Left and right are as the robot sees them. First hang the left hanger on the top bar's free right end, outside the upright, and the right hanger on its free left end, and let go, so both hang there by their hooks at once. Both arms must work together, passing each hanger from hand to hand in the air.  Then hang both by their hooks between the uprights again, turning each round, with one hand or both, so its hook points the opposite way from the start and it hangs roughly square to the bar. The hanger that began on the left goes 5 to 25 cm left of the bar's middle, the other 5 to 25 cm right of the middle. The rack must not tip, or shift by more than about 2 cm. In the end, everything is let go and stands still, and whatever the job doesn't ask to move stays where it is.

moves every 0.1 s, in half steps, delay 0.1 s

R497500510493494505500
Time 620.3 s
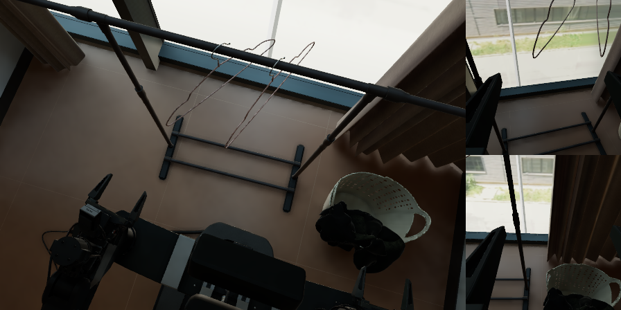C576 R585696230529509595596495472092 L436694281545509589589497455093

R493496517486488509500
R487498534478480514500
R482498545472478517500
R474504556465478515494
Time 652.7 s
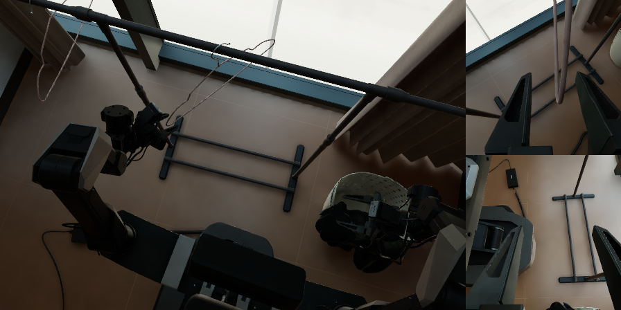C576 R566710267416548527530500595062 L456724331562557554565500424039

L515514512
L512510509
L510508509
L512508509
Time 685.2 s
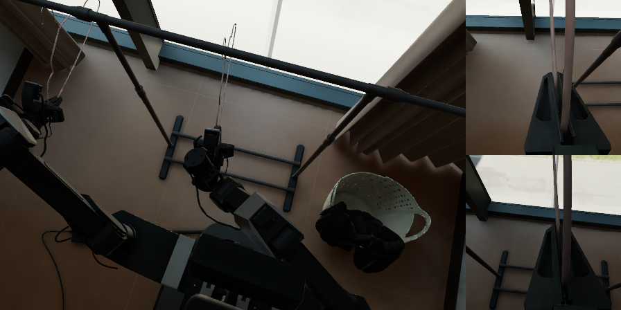C576 R488732330514537592599498485005 L365738355520559578597500475005

R500458523
R497460516
R499458515
R499460515
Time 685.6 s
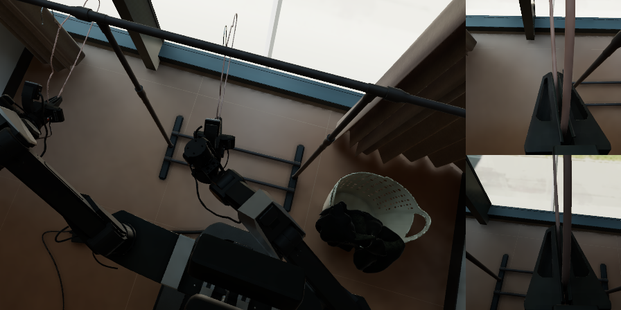C576 R488726334514537592599498485005 L365738355520559578597500475005

R500468513
R502472510
R500474506
R500470506
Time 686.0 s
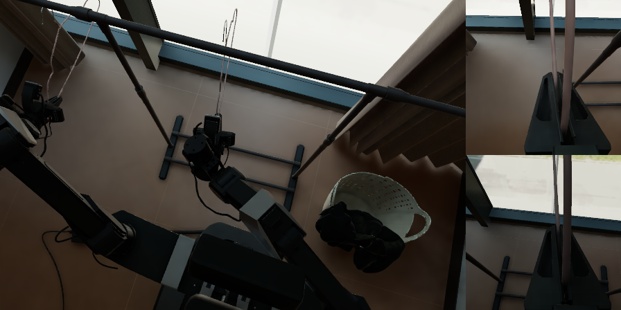C576 R488723335514537592599499485005 L365738355520559578597500475005

R498468507
R498466505
R498472505
R500478506
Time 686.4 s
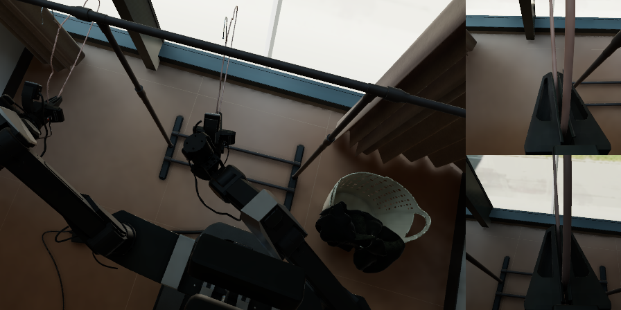C576 R489720335514537592599499485005 L365738355520559578597500475005

R498484505
R499486504
R499488504
R499488504
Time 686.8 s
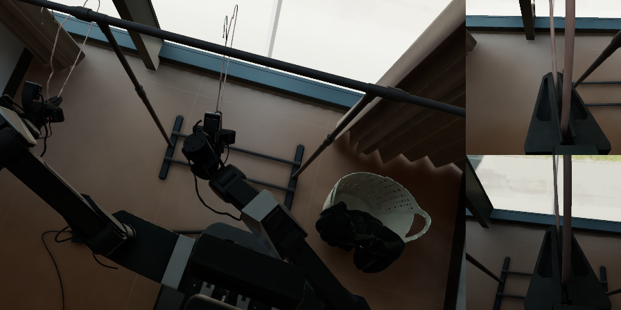C576 R489719335514537592599499485005 L365738355520559578597500475005

R498490505
R499494503
hold
hold
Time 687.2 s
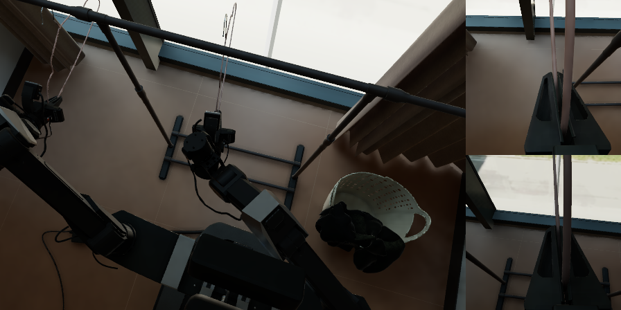C576 R488718335513536592599500486005 L365738355520559578597500475005

hold
hold
R492486495
R485474488
R470466477
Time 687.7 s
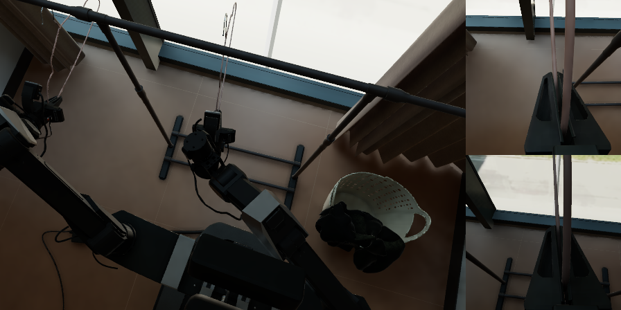C576 R488717335513536592599500486005 L365738355520559578597500475005

R460466466
R452484460
R453506459
R460530466
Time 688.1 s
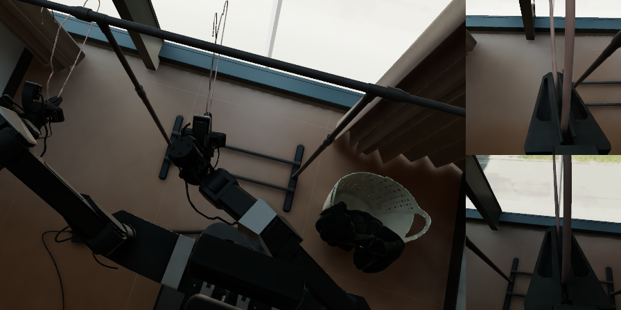C576 R481710330512535593599502486005 L365738355520559578597500475005

R469538473
R478532480
R486528486
R490524489
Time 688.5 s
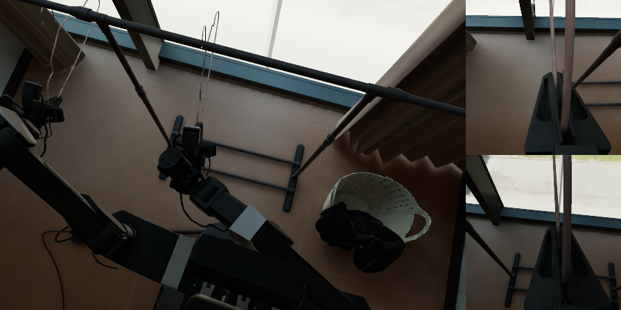C576 R476715325512536593599501486005 L365738355520559578597500475005

R490520491
R490520491
R493516492
R495516493
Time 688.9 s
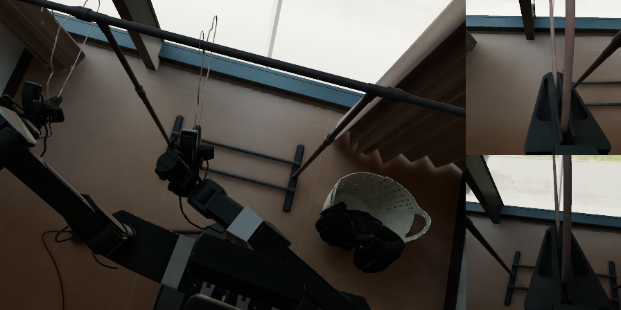C576 R474718324512536592599501486005 L365738355520559578597500475005

R496518495
R496518495
R497514497
R499510496
